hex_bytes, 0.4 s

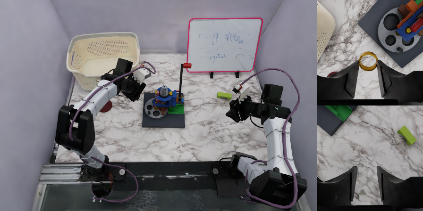R 332 762 405, -48 67 57, 76 -1 65, 41. L -110 811 522, 39 82 41, 70 2 -71, 38. Camera 940, 1 87 49, 100 -1 0

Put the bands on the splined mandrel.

8008008008008008008A2B248CA6927EE7E081C9D0
